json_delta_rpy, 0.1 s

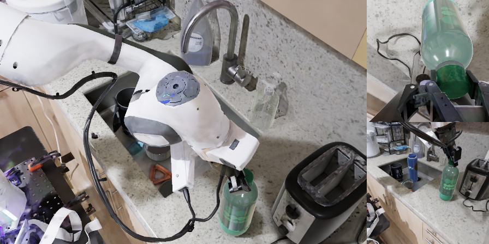R 484 -492 238, 35 -25 -90, 57 82 0, 42. Camera 112 -736 969, 39 49 -78, 78 -62 0

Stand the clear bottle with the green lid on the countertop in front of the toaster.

{"arm": {"grip": 0.02}}
